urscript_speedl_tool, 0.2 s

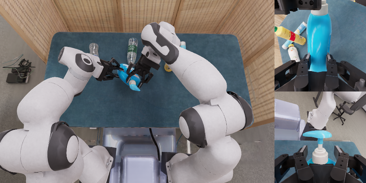R -9 883 339, -49 56 -67, -86 -44 26, 58. L -90 928 417, 71 70 5, -49 55 -68, 30. Camera 1156, 1 95 31, 100 -1 0

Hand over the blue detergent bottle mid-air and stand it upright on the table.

speedl(in_tool([-0.002, -0.001, -0.009, 0.00, 0.00, 0.00]), a=5) # right
rq_move(80) # right
speedl(in_tool([0.000, 0.000, 0.000, 0.00, 0.00, 0.00]), a=5) # left
rq_move(255) # left
